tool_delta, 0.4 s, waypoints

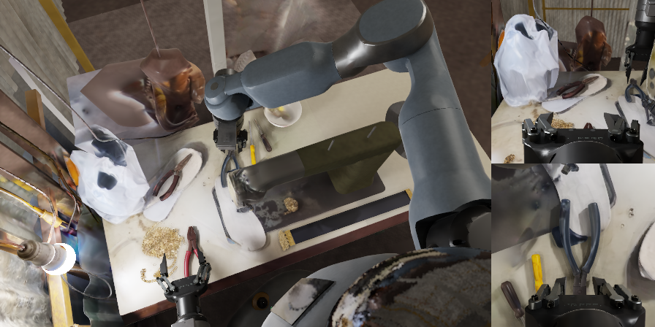R -41 924 442, 0 100 4, -100 0 2, 38. L -155 842 136, -25 41 88, 96 0 27, 77. Camera 939, 0 92 40, 100 0 0

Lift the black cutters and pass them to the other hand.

R502500507500500499501 L500500500500500500501
